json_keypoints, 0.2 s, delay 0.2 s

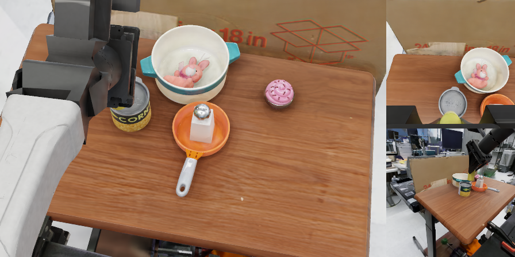R 521 73 135, 68 10 -73, 13 -99 -1, 26. Camera 158 -144 798, 44 12 -89, 27 -96 0
{"arm": {"points": [439.5, 61.1, 222.4, 517.5, 95.6, 134.9, 523.7, 49.6, 134.6]}}

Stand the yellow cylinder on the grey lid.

{"arm": {"points": [441.3, 60.0, 222.6, 520.6, 91.2, 135.8, 526.0, 51.8, 135.7]}}
